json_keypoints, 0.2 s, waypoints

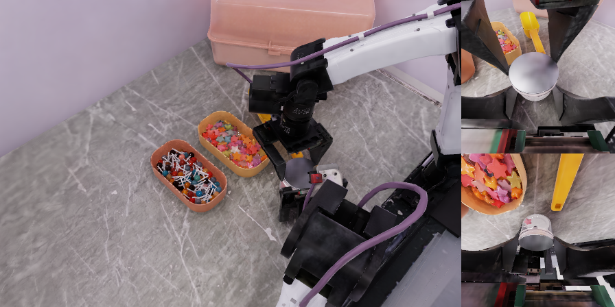R 225 -67 65, 1 0 -100, -28 -96 0, 83. L 192 -54 20, 82 -54 -19, -55 -84 1, 82. Camera -4 345 742, 42 -40 -81, -68 -73 0
{"right": {"points": [223.9, -66.9, 185.3, 239.2, -17.7, 65.3, 210.7, -116.7, 65.3]}, "left": {"points": [93.2, 11.0, 42.3, 164.0, -96.1, 20.1, 219.6, -10.9, 19.1]}}

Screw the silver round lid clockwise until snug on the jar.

{"right": {"points": [225.9, -65.1, 184.3, 242.2, -23.4, 64.5, 210.4, -105.8, 64.1]}, "left": {"points": [93.7, 12.1, 41.7, 168.8, -91.2, 20.0, 219.8, -8.3, 20.5]}}
